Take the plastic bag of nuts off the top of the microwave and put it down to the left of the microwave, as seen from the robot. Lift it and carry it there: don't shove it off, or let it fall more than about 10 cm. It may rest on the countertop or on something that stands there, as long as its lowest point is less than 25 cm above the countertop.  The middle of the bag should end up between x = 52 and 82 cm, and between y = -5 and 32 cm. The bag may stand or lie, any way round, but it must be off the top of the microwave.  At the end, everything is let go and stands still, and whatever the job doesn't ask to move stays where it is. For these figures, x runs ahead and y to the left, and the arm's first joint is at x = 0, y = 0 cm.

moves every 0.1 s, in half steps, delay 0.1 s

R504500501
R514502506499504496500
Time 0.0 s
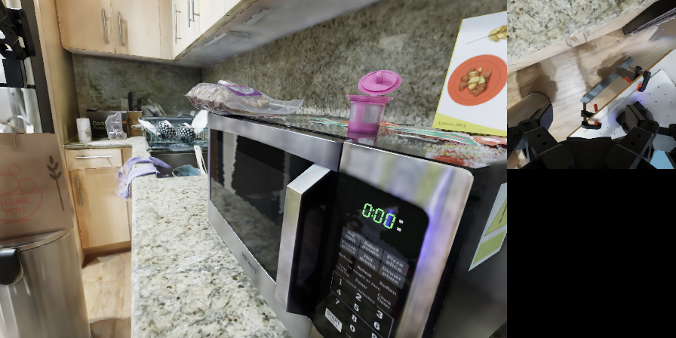C516 R416505329500600500504500400085

R531504512497510490500
R545506520497516484500
R560508528498522478500
R570508538498526473500
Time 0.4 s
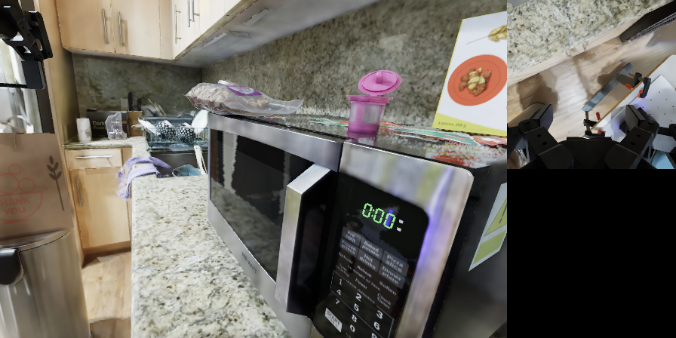C516 R422505332507600499497499400085

R578508546502530470500
R583506555505534467500
R585506563510538464500
R584502573513542461500
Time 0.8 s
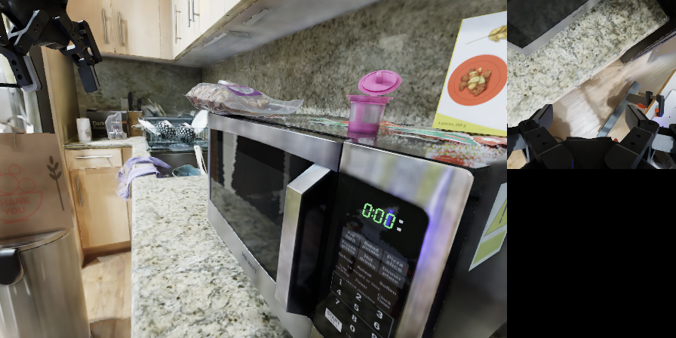C516 R436505340526596498478504402085

R578500579519542459500
R572496587525544459500
R562494590532544459500
R552492593539542462500
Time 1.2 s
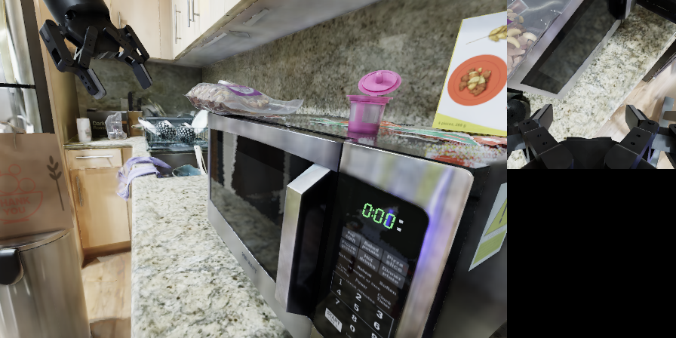C516 R451504355550586500457525413085

R538492593543540462500
R527490590546538464500
R515490587549538467500
R507490579550534471500
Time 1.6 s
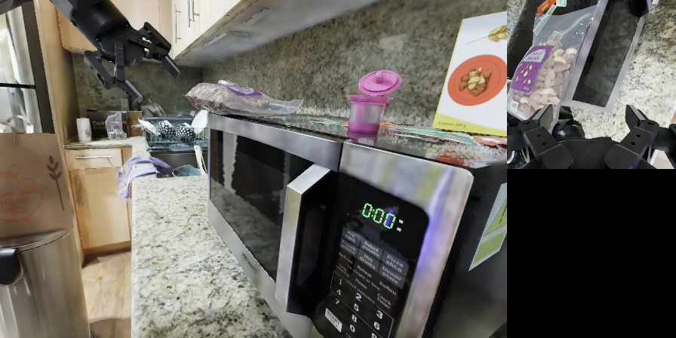C516 R458500371571570507448558437085

R498494571551530475500
R491496563548526478500
R487498554545522483500
R486498544540518486500
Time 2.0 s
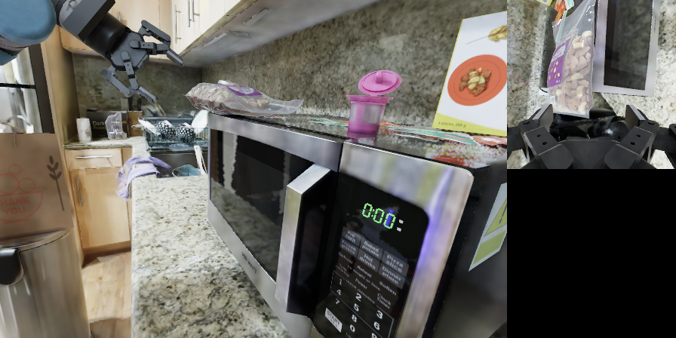C516 R458497384583555512451582470085

R487500533534514488500
R488504524525510493500
R491508513513506496500
R495508506
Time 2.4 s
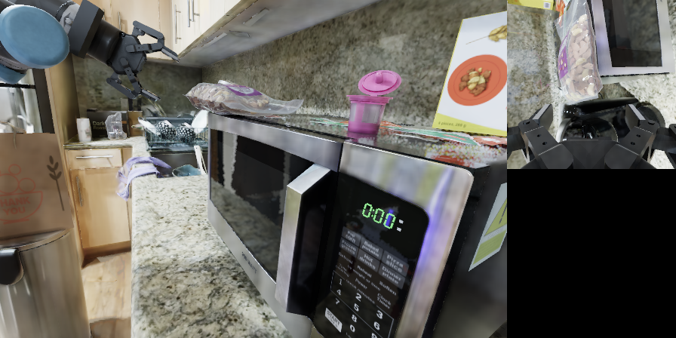C516 R456496390588545515455589491085

R498508501
R498508501
R498508501
R498508501
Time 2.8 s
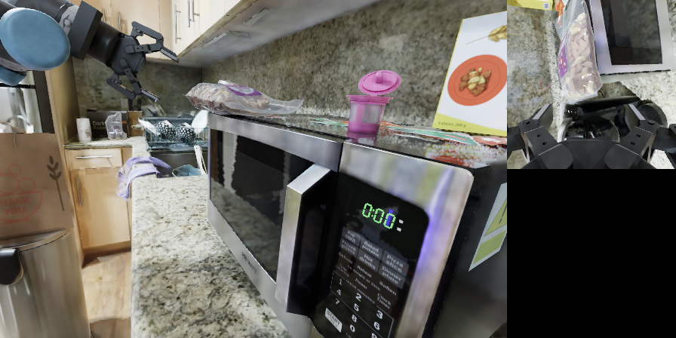C516 R455496390588545515456589493085

R500506500
R500504500
hold
hold
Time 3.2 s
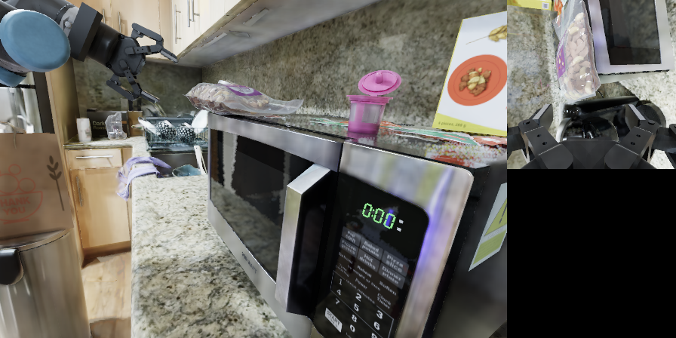C516 R455497390588545515455589492085

hold
R510508499503498491500
R520514498505498480500
R524518497505496476500
R525516499503498474500
R527514498505496476500
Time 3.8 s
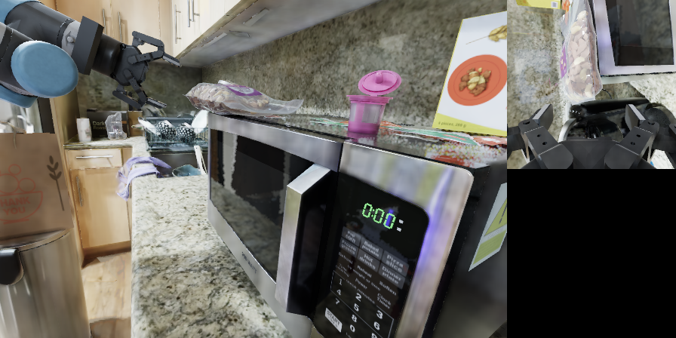C516 R458499390593533518467594494085

R527514500505498476500
R527510498504498478500
R525508501502498479500
R525506499503498480500
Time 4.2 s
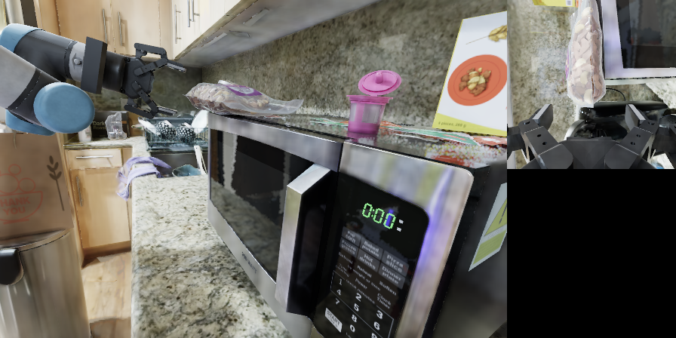C516 R462501390596520520480598496085

R521506500503498482500
R519504501504498484500
R518502503502498487500
R518500503502498487500
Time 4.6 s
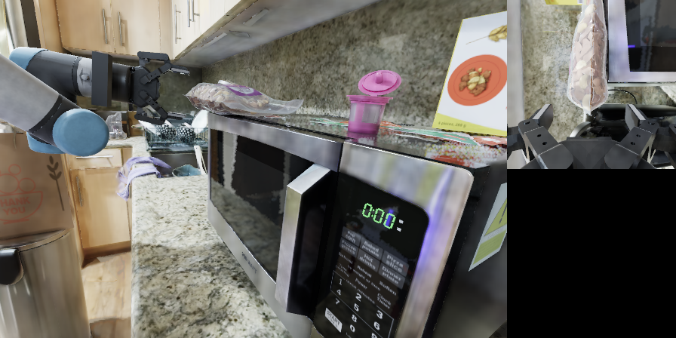C516 R466502391597510522491600498085

R517498501503500489500
R515498500503500489500
R515496500503500491500
R511498501502498491500
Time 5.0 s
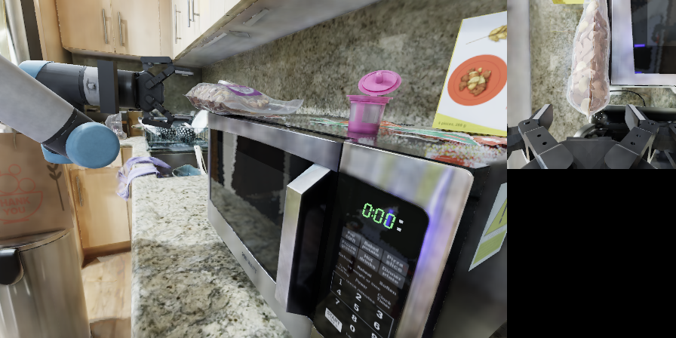C516 R468503391597503522497600500085

R511496503501498496490
R509496502499500498490
R511496501500500500491
R510496499
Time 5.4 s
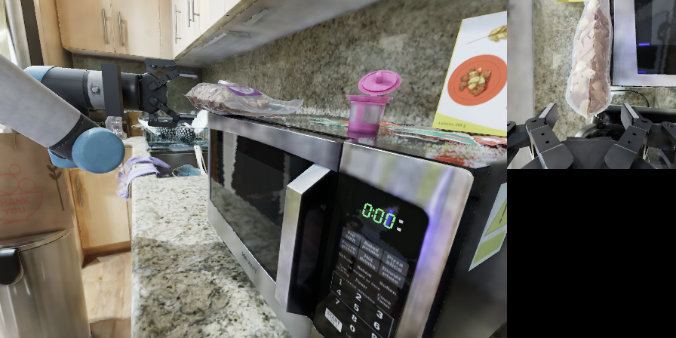C516 R470503391597501523500600500075

R509496502
R509496502
R509498502
R509498502
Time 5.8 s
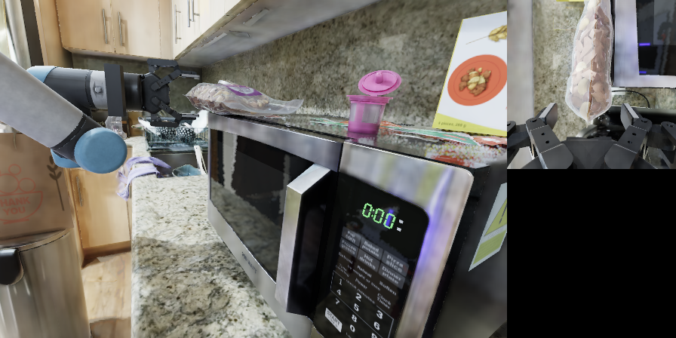C516 R471503392597500523500600500075

R507498502
R506496500
R508496500
R508496500
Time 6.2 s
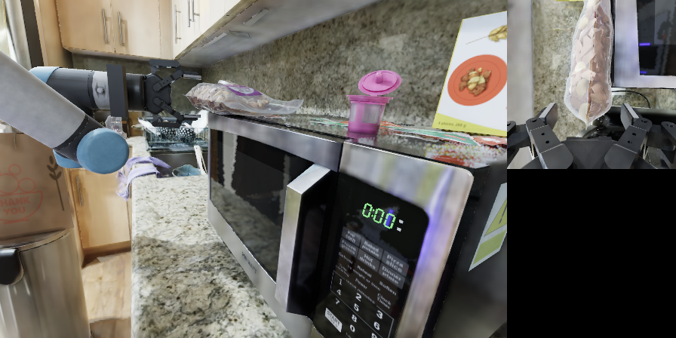C516 R472503392597500523500600500075

R509496502
R509498502
R509498502
R504498501499500498460
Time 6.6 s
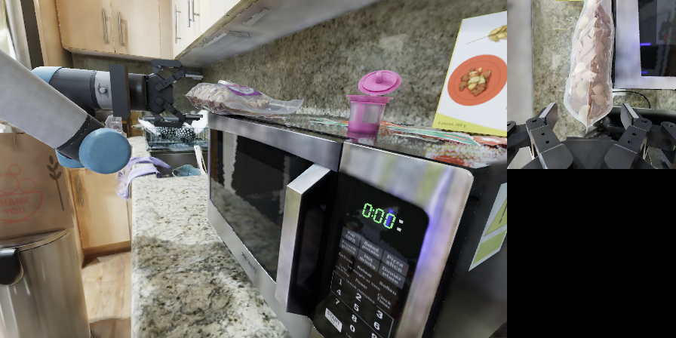C516 R473503392597500523500600500075

R502496499499500498460
R502496499501500498460
R502496499502500499460
R502496499502500499460
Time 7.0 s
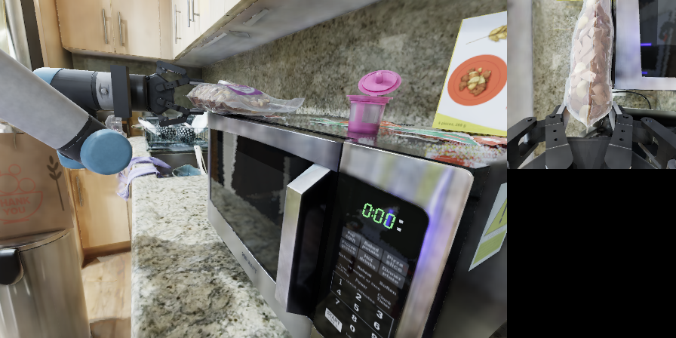C516 R473503392597500523500600500047

R500496500500500500460
R499494498500500500460
R499496498
R499496498
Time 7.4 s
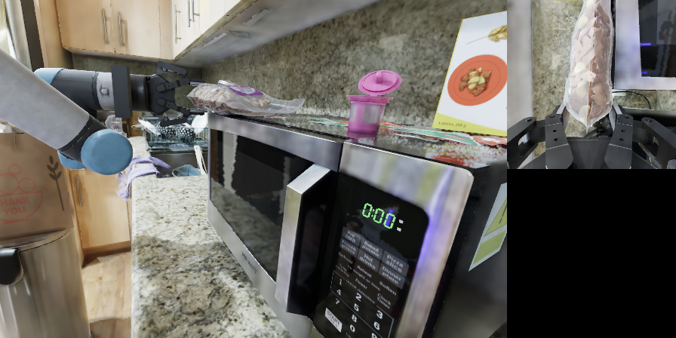C516 R473503392597500523500600500047

hold
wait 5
R487486506
R476474511
R449452525
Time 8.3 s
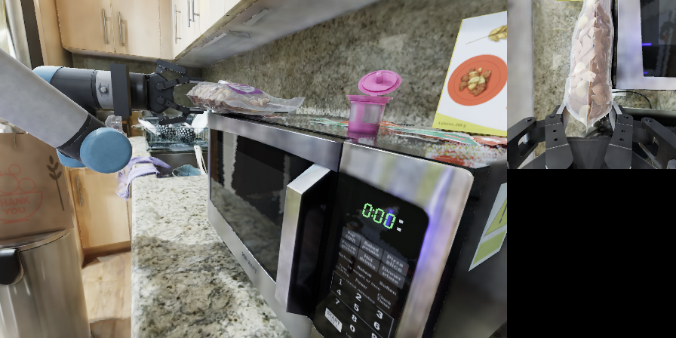C516 R472501392597500523500600500047

R430442533500502500490
R412432541502504499490
R412434541501506498490
R412436541501508498490
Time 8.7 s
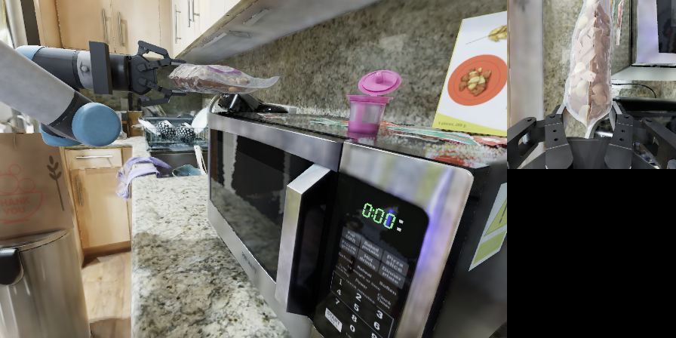C516 R460492398598500522500600500047

R412436541500508500490
R412438541500508500490
R411438543500506500490
R425448537500506500490
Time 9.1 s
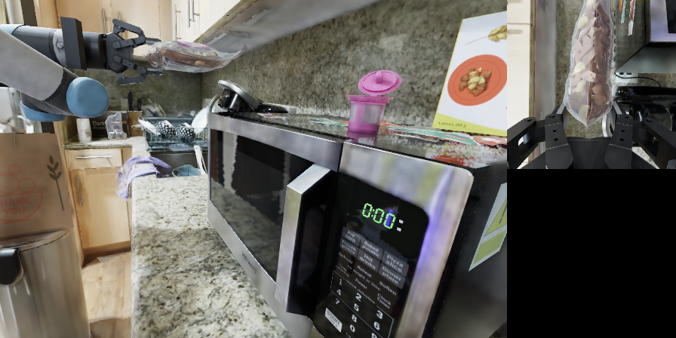C516 R444480405599500517500600500047

R440462530
R470482517
R486496510
R499506504
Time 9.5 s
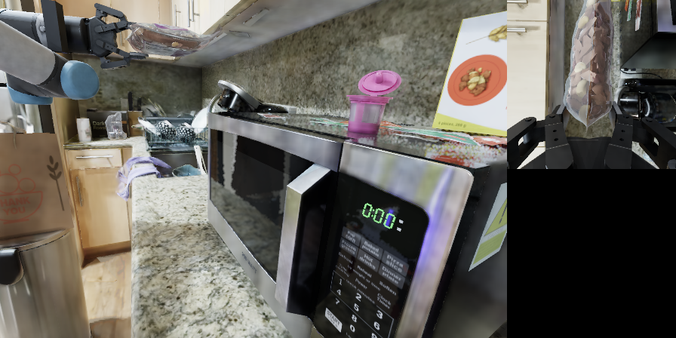C516 R435473409599500515500600501047

R501506504
R501506504
R501504504
hold
hold
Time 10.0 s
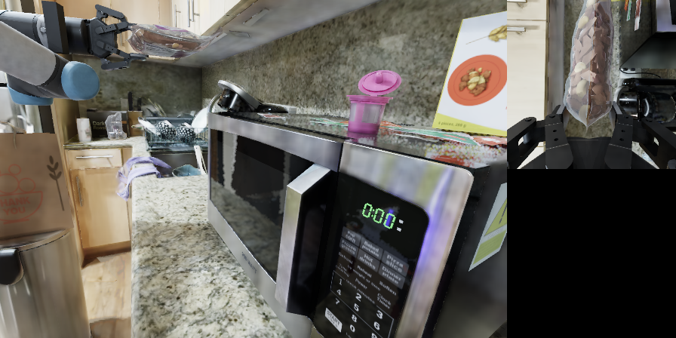C516 R435474410599500515500600500047

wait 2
R498518513499500502490
R493568546497498509490
R484638588491496519490
R470708619487494527490
R456758628484494532490
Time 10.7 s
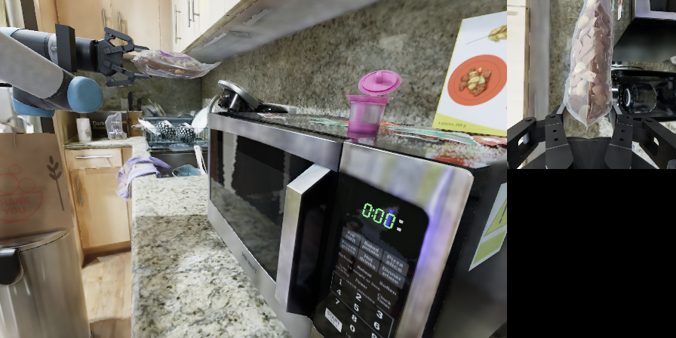C516 R433489419598508516493600497047

R441788618484496532490
R458690569489500520490
R452684550489502518490
R450680536486504517490
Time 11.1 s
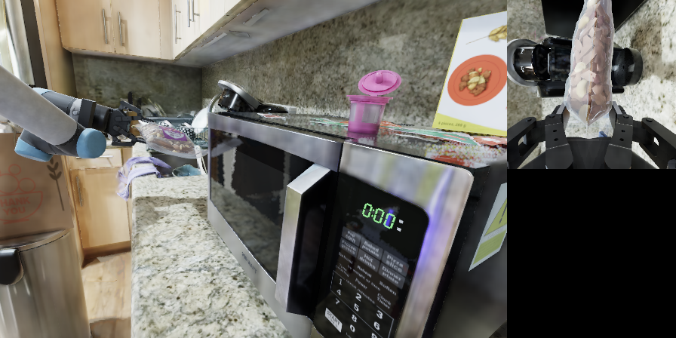C516 R425532437595525516476596488047

R440716536485504519490
R459640516491502511490
R480564504
R494516500
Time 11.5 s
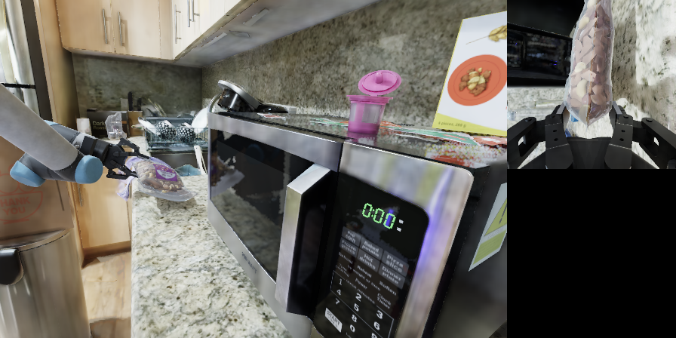C516 R416563442593536513467593481047

hold
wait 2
R507508502
R514518506
R520526511
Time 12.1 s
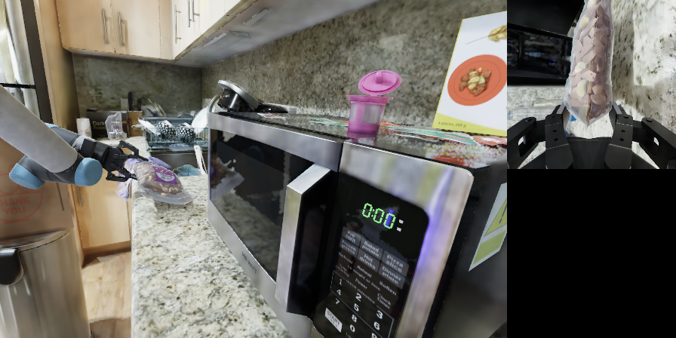C516 R416564443593535513467593481047

R515518508
R512514505
R511512503
R509514503
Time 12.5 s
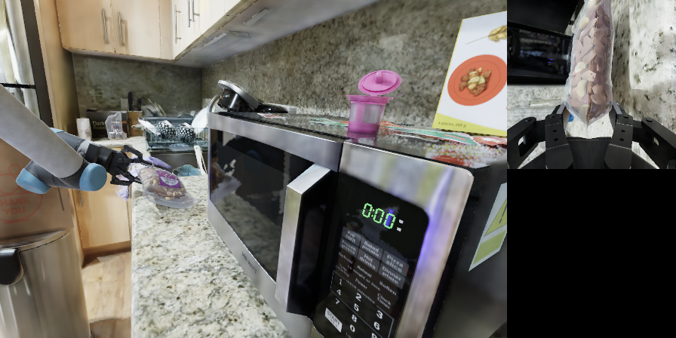C516 R419567444593535513467593481047

R507508502
R502502501500500500520
R502500501500500500520
R502500501500500500520
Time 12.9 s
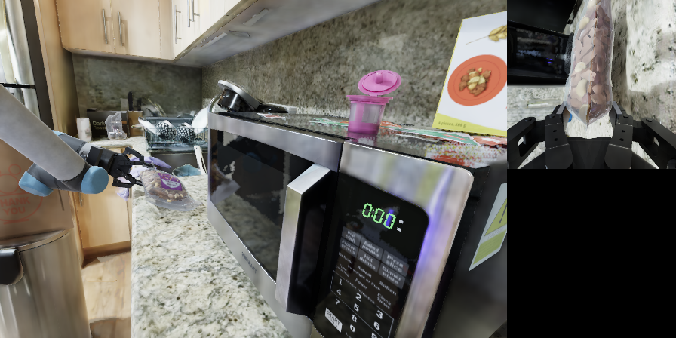C516 R419569444593535513467593481051

R502500501500500500513
hold
hold
hold
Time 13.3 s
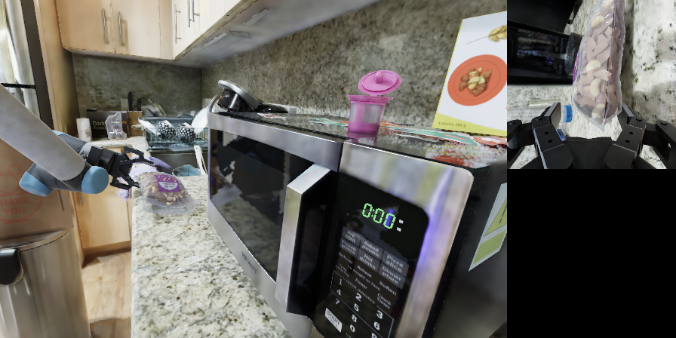C516 R419568444593535513467593481067

hold
hold
hold
hold
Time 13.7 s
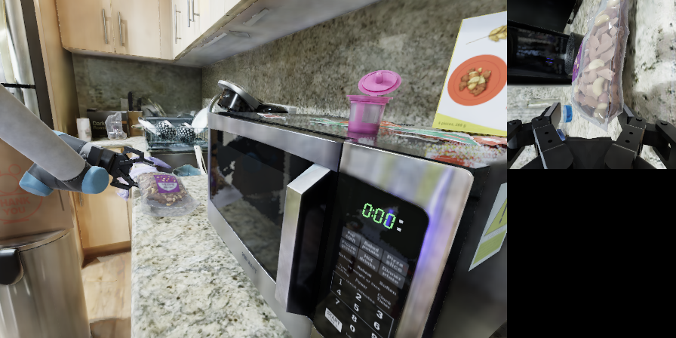C516 R420569444593535513467593481067

R489500497
R476500497
R467500495
R465496496
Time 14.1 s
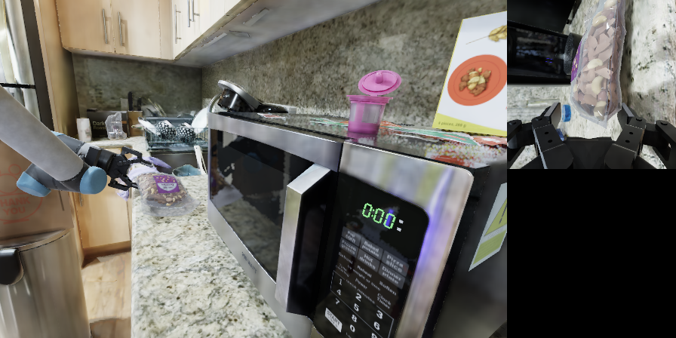C516 R417569444593536513467592481067

R472494496
R461476495
R450460494
R431434491500500500518
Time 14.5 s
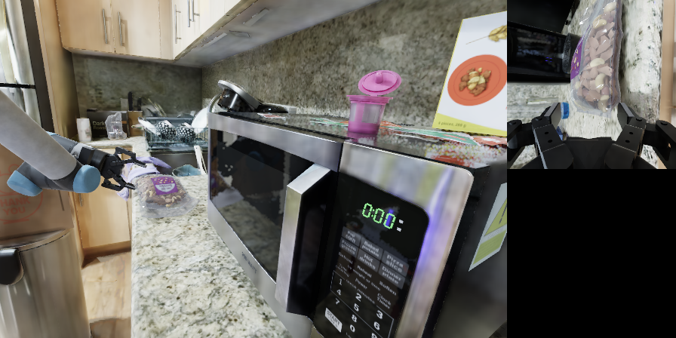C516 R412568443593536512467592480067

R426422489500500500518
R436420490502500499516
R454432493
R478460496
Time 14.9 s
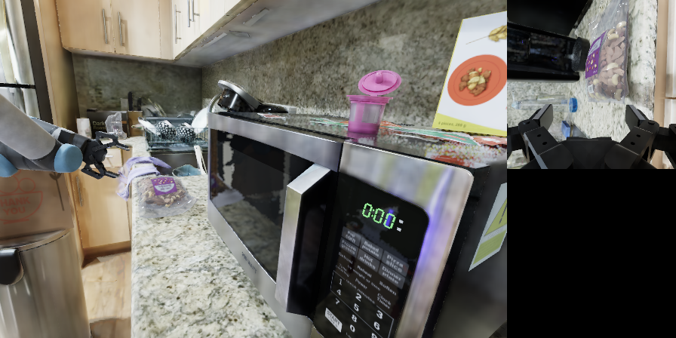C516 R400556442593536512467592480085

R489478497
R498492499
R498492499
R498492499
R498492499
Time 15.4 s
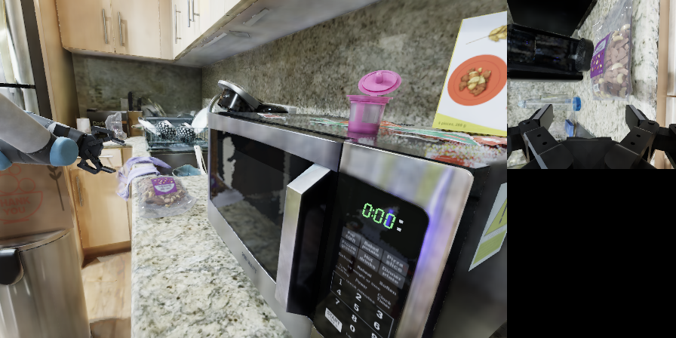C516 R399554442593535512467592481085

R498494499
hold
hold
hold
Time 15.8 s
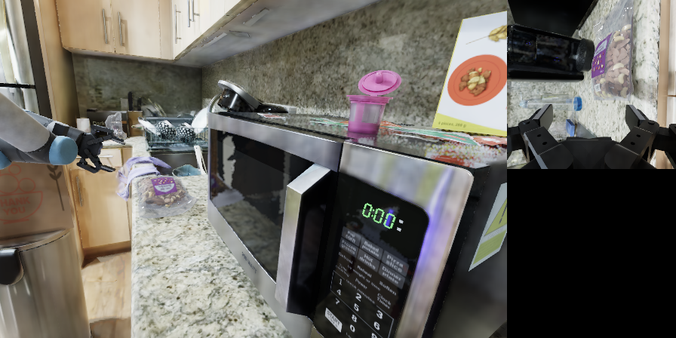C516 R398553441593535513467593481085

hold
hold
hold
hold
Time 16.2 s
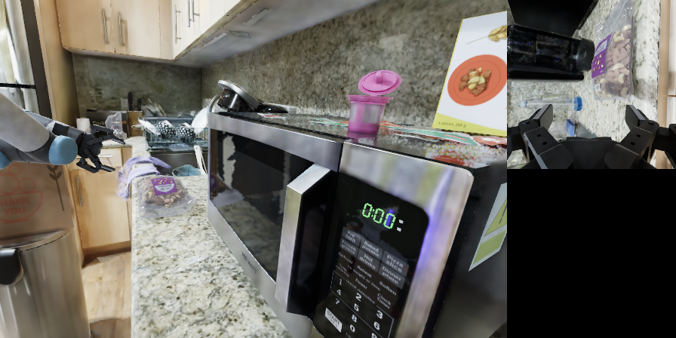C516 R398553441593535513467593481085

hold
hold
hold
hold
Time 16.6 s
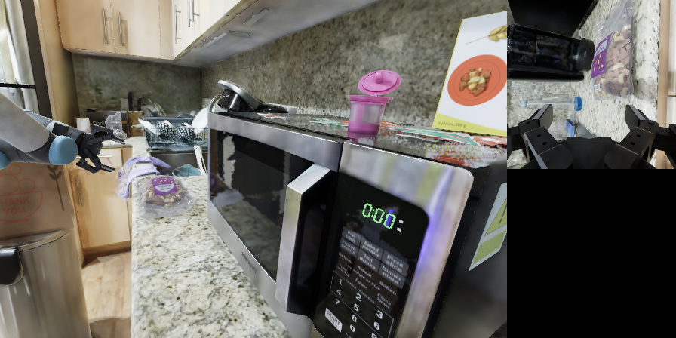C516 R398553441593535513467593481085

hold
hold
hold
hold
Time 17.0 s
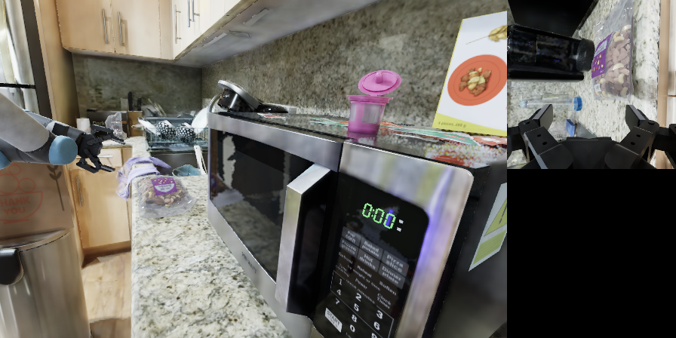C516 R398553441593535513467593481085

done
